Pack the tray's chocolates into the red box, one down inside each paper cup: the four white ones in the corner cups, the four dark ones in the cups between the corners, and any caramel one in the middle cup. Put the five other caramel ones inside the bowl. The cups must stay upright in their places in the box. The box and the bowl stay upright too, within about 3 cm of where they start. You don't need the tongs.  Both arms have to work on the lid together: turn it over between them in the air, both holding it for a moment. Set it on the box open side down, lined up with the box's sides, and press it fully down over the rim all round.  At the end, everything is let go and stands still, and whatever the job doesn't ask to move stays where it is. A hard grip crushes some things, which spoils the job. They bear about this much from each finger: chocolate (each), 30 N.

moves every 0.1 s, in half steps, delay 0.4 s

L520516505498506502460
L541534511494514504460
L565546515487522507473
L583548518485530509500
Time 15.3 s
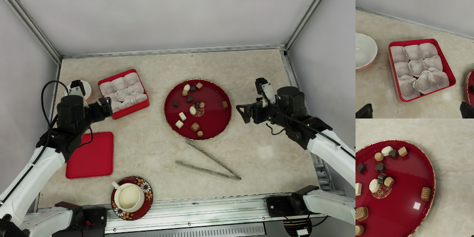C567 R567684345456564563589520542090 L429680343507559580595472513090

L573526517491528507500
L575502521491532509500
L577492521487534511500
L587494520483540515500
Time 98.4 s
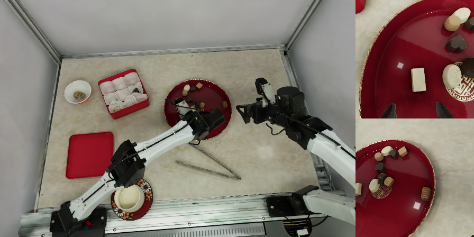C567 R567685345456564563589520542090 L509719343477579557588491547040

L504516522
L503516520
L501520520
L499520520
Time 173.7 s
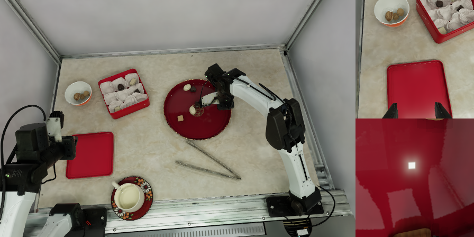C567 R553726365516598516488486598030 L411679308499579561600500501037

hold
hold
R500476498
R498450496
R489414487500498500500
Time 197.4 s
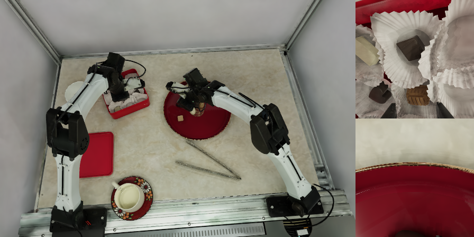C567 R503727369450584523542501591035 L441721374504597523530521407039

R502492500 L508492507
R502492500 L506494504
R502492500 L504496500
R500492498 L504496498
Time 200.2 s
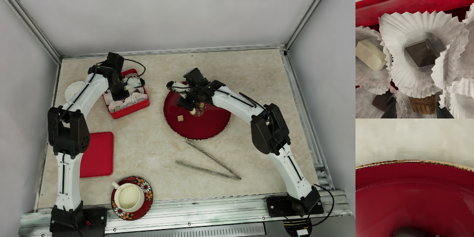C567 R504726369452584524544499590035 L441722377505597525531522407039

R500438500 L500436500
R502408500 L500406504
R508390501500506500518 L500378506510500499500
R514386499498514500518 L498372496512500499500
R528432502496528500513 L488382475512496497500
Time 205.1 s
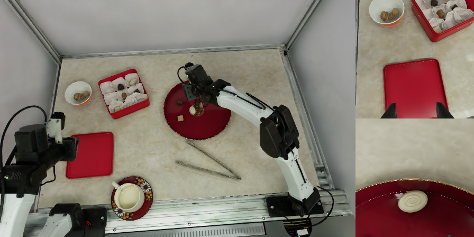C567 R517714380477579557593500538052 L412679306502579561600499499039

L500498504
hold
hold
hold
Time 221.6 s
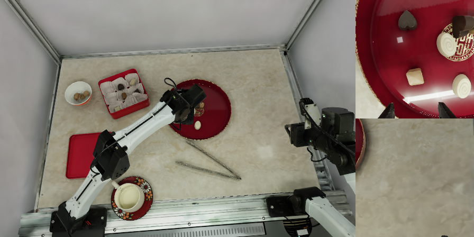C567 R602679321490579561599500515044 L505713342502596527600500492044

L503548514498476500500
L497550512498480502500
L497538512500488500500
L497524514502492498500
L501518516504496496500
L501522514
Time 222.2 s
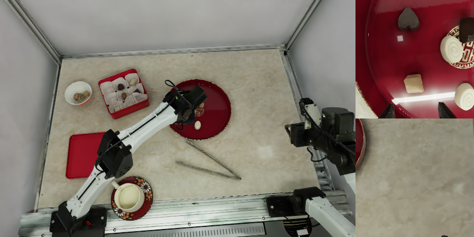C567 R602679321490579561599500515044 L505720343499597526600501500044

L499528512
L495532510
L493536510
L491534509
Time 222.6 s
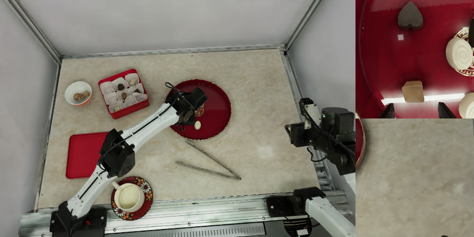C567 R602679321490579561599500515044 L506721344500596527600499502044

L491528509
L491522507
L489518507498498502495
L489514507500498502495
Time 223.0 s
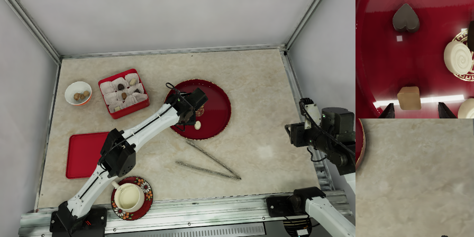C567 R602679321490579561599500515044 L507724345500596527600499502044

L489514507500498502494
L491510507500498500494
L494508506500498500494
L496506502500500502494
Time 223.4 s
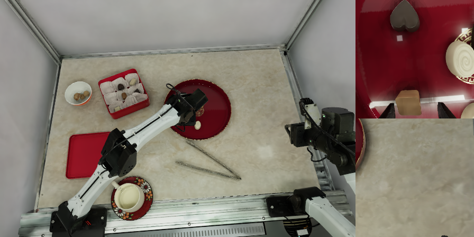C567 R602679321490579561599500515044 L507725345500596527600499502039

L500502500500500500494
L502500498500502500494
L502500498500502500494
L500500496500502500494
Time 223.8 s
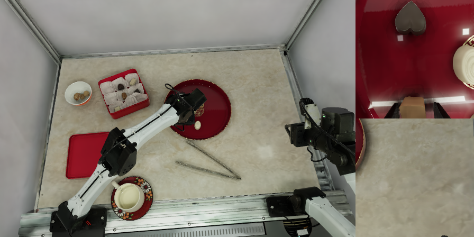C567 R602679321490578561599500515044 L505726346499596527600500503032

L500500496500500500494
L500500496498500500494
L500498494498500500494
L500496494498502500495
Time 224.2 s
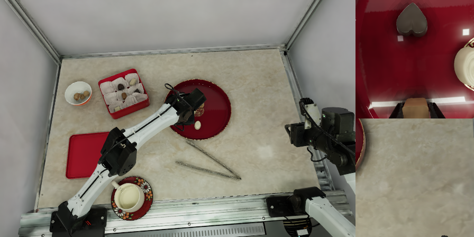C567 R602679321490578561599500515044 L505727346500596527600500503025

L500498494498502500495
L500498496498500500507
L500498494
L500498494
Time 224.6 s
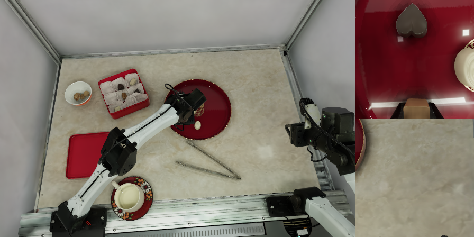C567 R602679321490578561599500516044 L505727346499596527600500503023

L500498496
L500498496
L498498496
L500498496
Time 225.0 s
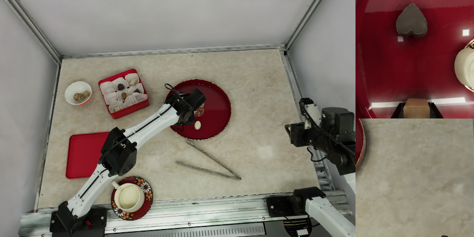C567 R602679321490578561599500516044 L505727346499596527600500503023

L498498496
L498498496
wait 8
L500472498502500498500
L500446498506500494500
L490410505509498493500
L485374519515494489500
L467358548519488485500
L445358568519480485500
L428380583519474487500
L418402585517470489500
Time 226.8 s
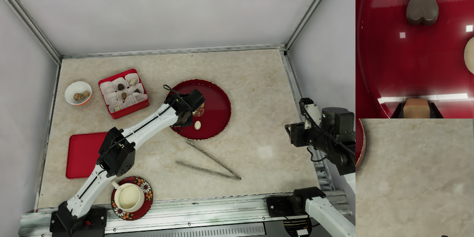C567 R602679321490578561599500516044 L503723343498597524600502503023

L423424571515472491500
L430432561517474491500
L436428562519474489500
L437426564523474490500
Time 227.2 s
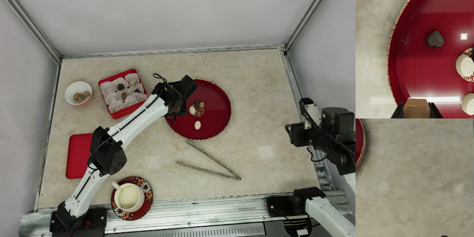C567 R602679321490578561599500516044 L493709351499596528599497513023

L427432565521470491500
L419442565521470493500
L420450563518470495500
L416450562518468495500
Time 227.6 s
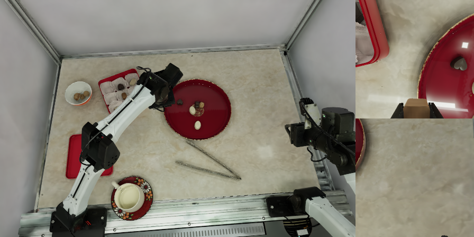C567 R602679321490578561599500516044 L482704357497596528597496525023

L412452558518468495500
L414452556518470497500
L412452556520468497500
L408454554518468499500
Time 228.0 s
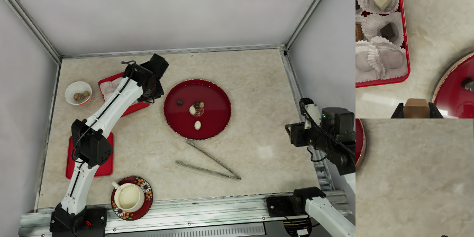C567 R602679321490578561599500516044 L470703363494596528592494538023

L410456550518468499500
L405454548518468501500
L403452547520468501500
L405450546520468501500
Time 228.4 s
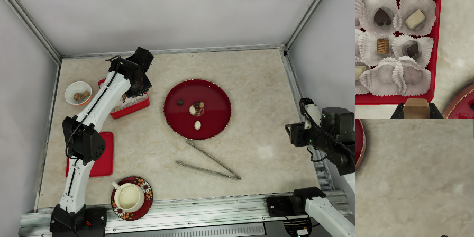C567 R602679321490578561599500516044 L458702368491596527586493551023

L403448545520468503500
L399448541520468503500
L401448541520470503500
L397462535516468505500
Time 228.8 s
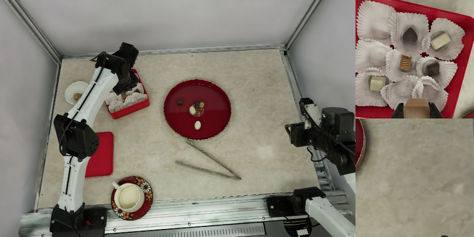C567 R602679321490578561599500516044 L445702371488596525578493563023

L394462531516468505500
L398466531516470507500
L396478525514470507500
L394480523513470509500
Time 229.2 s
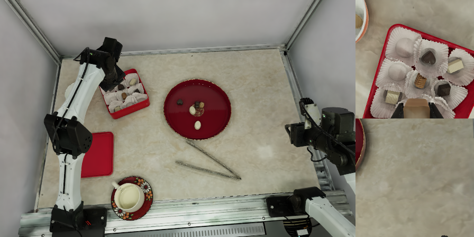C567 R602679321490578561599500516044 L431700374485596524568492573023

L396482521513470509500
L392488519511470509500
L391492515509470509500
L395496513509472509500
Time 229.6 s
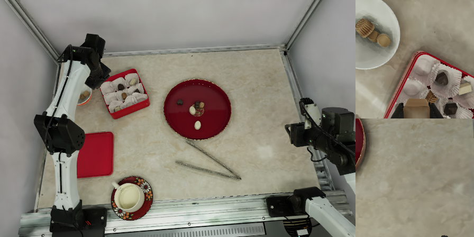C567 R602679321490578561599500516044 L418698375482596523557491582023

L397510511505474508500
L399526509501476508500
L405536508497478508500
L425560509495482508500
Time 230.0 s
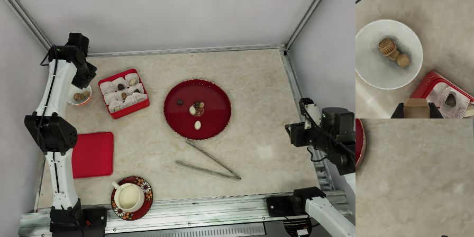C567 R602679321490578561599500516044 L404698374480596521546491588023

L445572512495488508500
L463566515499492508500
L474560522501496508500
L476550528503496508500
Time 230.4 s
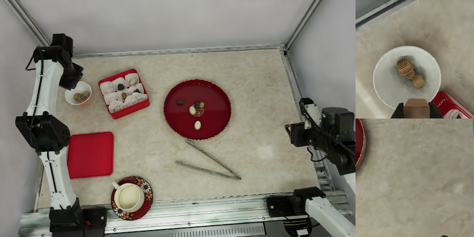C567 R602679321490578561599500516044 L392701373478596516536493593023

L476542530503496508500
L476544526501496508500
L476538524501496508500
L476526526503496508500
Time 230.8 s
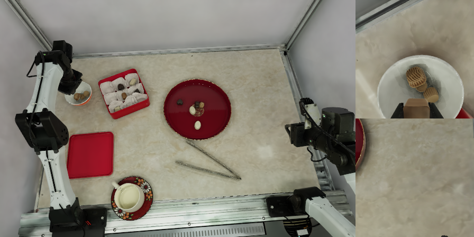C567 R602679321490578561599500516044 L390709372478597511535497594023

L476518528505496508500
L476514526507496509500
L477516520503496508500
L479518517503496508500
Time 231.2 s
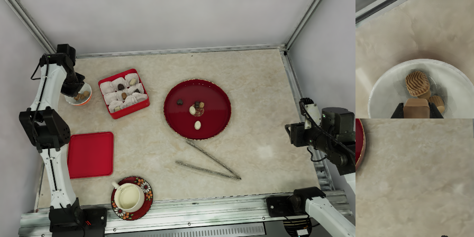C567 R602679321490578561599500516044 L390715371479597507535501594023

L479518517503496508500
L479514517503496508500
L479514517503496508514
L479514517503496508508
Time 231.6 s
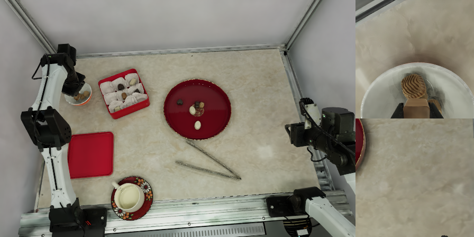C567 R602679321490578561599500516044 L390716373479597508535500594023

L479512517503496508505
L477510516503496508500
L479508515503496508500
L481504509504498506500
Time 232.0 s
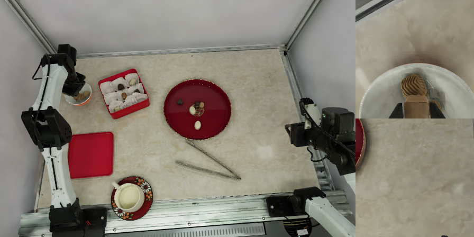C567 R602679321490578561599500516044 L390717373479597507535501594034

L488498505504498504500
L493496508
L500496504
L502496502
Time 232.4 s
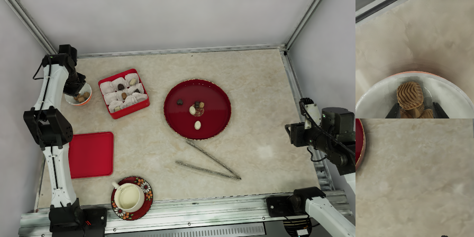C567 R602679321490578561599500516044 L388719374476597507533501594032

L504498502
L504498500
L504498498
L504498498
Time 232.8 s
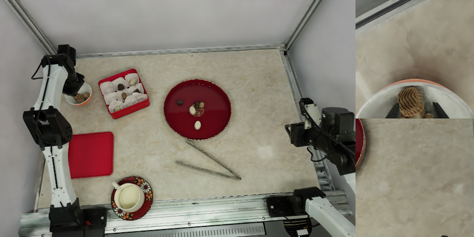C567 R602679321490578561599500516044 L387718375475596508533500594032

L504498498
L502494498
L502494500
L502494500
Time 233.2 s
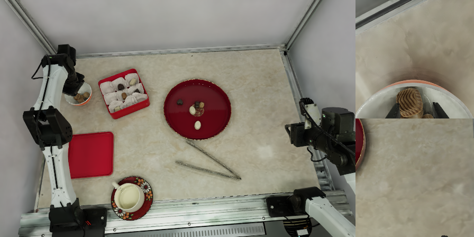C567 R602679321490578561599500516044 L387719375475596508533500594032

L502492500
L502494500
L502494500
L502494500
L502492500
L502494500
L502494500
L502492502
L502492502
L502492504
L502494502
L502496502
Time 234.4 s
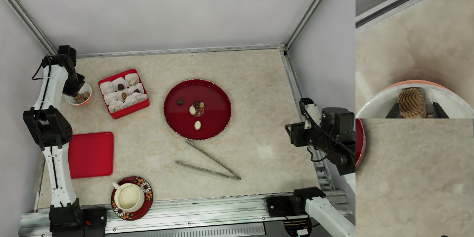C567 R602679321490578561599500516044 L387719374475597508533501594032

L502496502
hold
hold
hold
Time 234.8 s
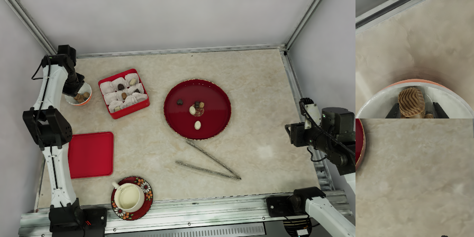C567 R602679321490578561599500516044 L387718374475596508533500594032

L500484502504500500500
L500468502508500503500
L500432502516500503500
L500402502522500505500
L526394508522506505514
L551402516520512505514
L579446517510520505509
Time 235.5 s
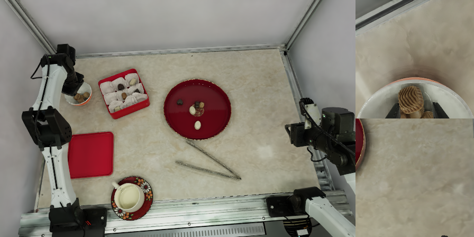C567 R602679321490578561599500516044 L387715374475596510533498594032

L597480517502526504500
L592498510496526504500
L586502506496528506500
L580504507496528506500
